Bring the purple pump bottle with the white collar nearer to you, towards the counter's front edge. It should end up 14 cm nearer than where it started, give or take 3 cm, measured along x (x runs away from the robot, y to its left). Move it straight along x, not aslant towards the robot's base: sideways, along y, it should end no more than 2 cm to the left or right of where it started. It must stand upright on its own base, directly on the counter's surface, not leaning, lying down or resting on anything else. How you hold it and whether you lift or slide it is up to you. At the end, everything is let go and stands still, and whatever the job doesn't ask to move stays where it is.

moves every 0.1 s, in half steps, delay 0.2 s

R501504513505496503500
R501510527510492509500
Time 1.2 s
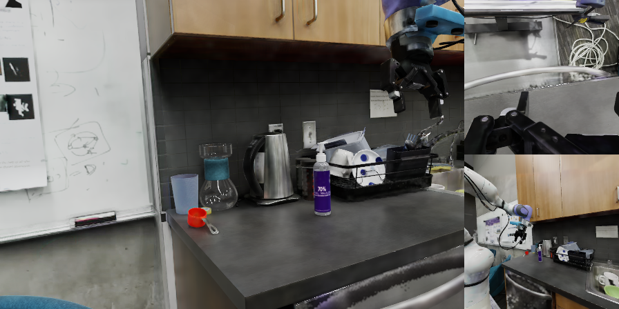C507 R588505406491594466405482473088e643427321

R505520551521484516500
R509528569527478522500
R514532580533474525500
R515534583535472526500
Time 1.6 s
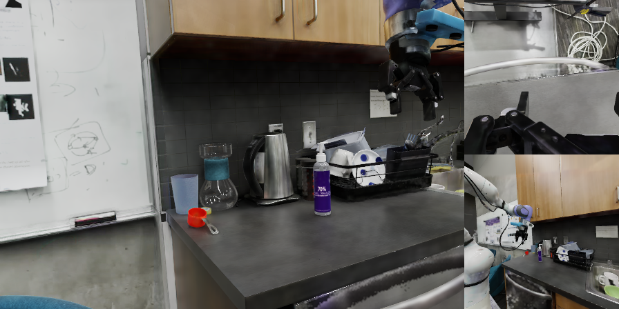C507 R587507412487596474408478467088e644427321

R513534582535472526500
R510534579535470526500
R504534580535470526500
R500534579534470528500
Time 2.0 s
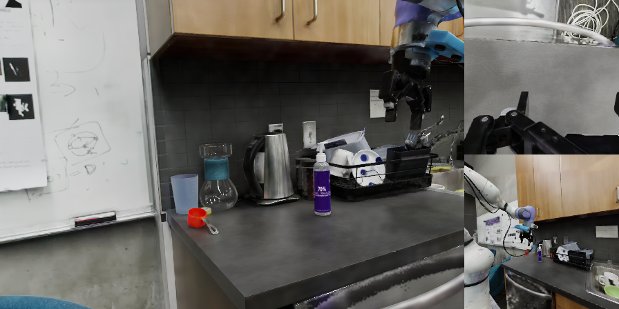C507 R589512426477597489417474451088e645427322

R493534579536470528500
R493536581535470530500
R491536580533470530500
R490536582533470530500
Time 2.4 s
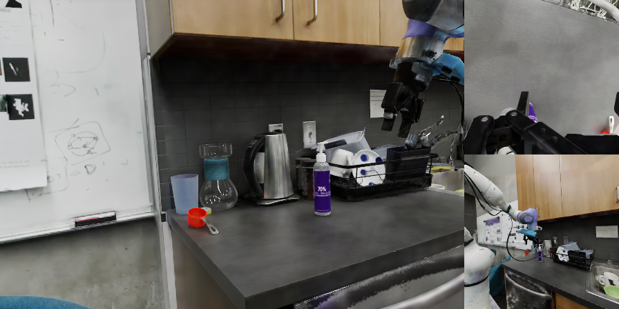C507 R590517438465594502429475435088e647427326

R490538584534470528500
R487540586536472528500
R486542585536472526500
R486542585536472526500
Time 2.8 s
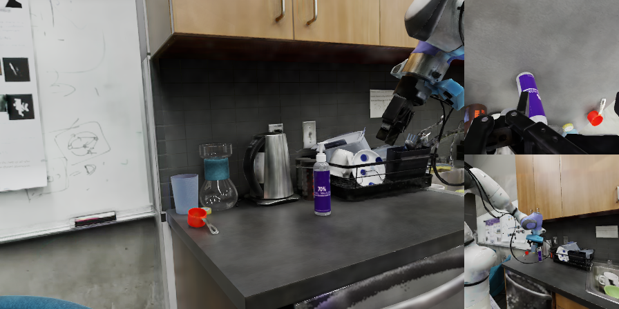C507 R589522450450586512443478421088e649426334

R483544587537472524500
R481538586535472524500
R484528574529480516500
R482524568526482511500
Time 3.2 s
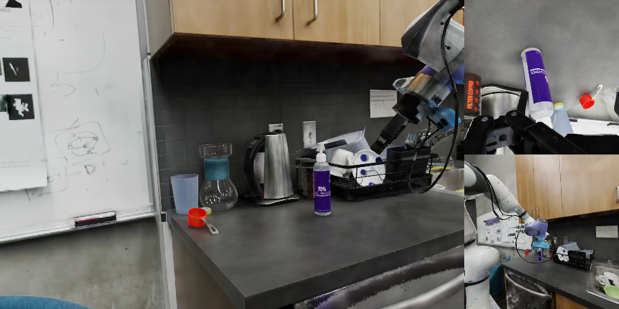C507 R587529460436574518457484411088e647425345

R477518556522482510500
R474516549520484511500
R480514544516486510500
R483512539514488510500
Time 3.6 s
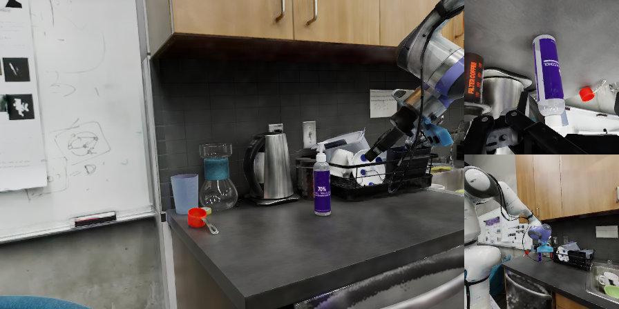C507 R585534467430568521464492407088e642425355

R483508533512488507500
R482506528512490507500
R481504526512490507500
R481504524510490509500
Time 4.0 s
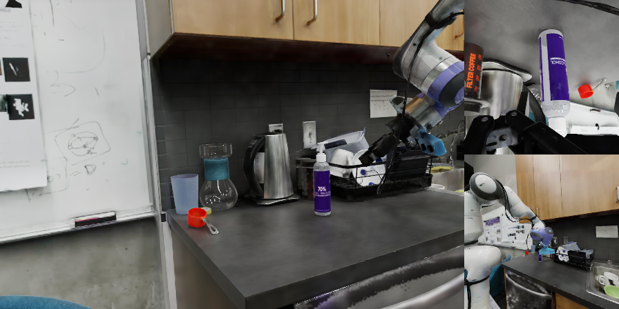C507 R583536470427564522469496405088e636426360

R484502521511492507500
R489500520507494506500
R491496516505496503500
R494492515505496503500
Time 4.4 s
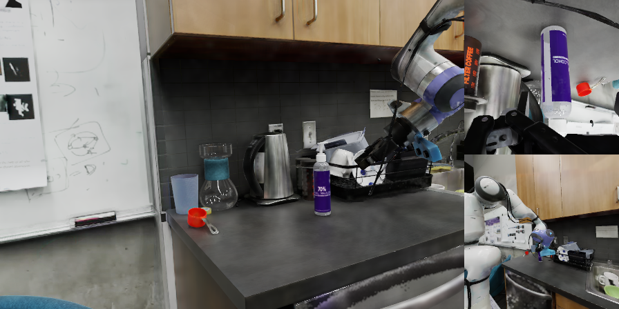C507 R581538471424562521472498404088e633426362

R494490513505498503500
R494490513503498505500
R495492509
R498496508
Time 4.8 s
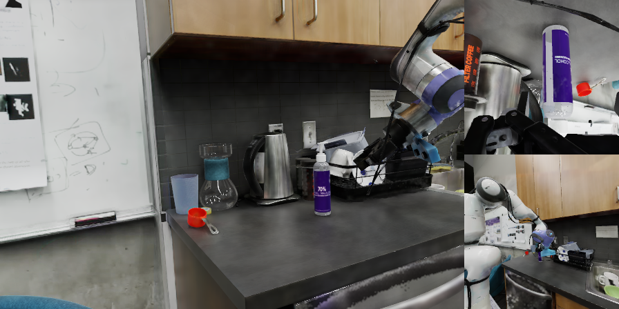C507 R580537472424561522472499404088e631426363

R499500504
hold
hold
hold
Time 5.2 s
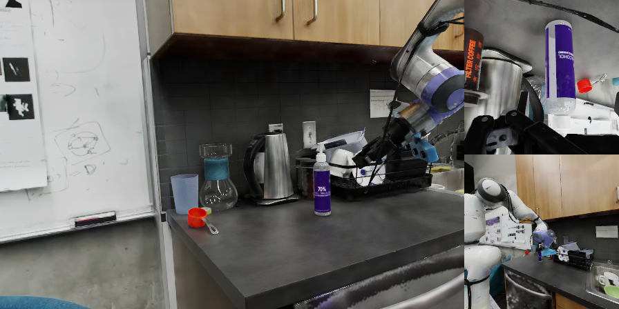C507 R580537473423560521473500404088e631426364

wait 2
R473510507
R446520515
R449522513
R435534518
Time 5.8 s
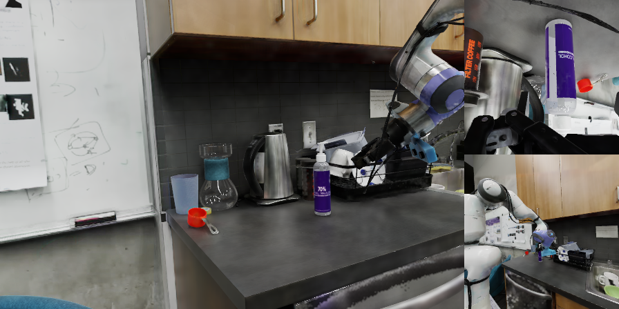C507 R578537474422559522472499404088e629427365

R435536520
R434536522
R445532520
R456528519
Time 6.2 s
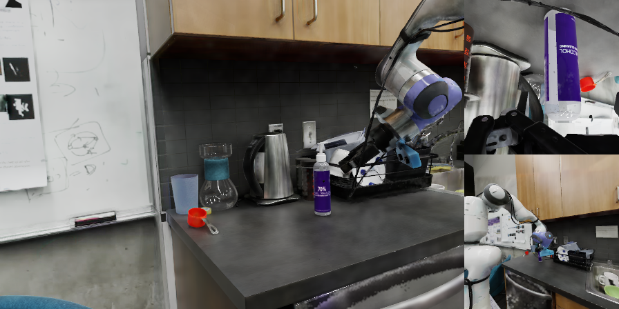C507 R568541476422559522473499404088e622429369

R464522517
R469518515
R474516512
R477514508
